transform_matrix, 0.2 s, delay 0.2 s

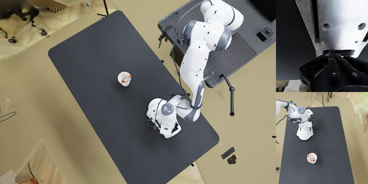R 607 393 22, 5 36 -93, -99 12 -1, 1. Camera 802 303 1284, -14 -20 -97, -82 57 0
matrix: -0.109 -0.993 0.052 0.607 -0.925 0.120 0.359 0.393 -0.363 -0.009 -0.932 0.022; gripper: 0.001

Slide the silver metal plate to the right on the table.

matrix: -0.150 -0.987 0.052 0.568 -0.922 0.159 0.354 0.342 -0.358 0.005 -0.934 0.025; gripper: 0.000
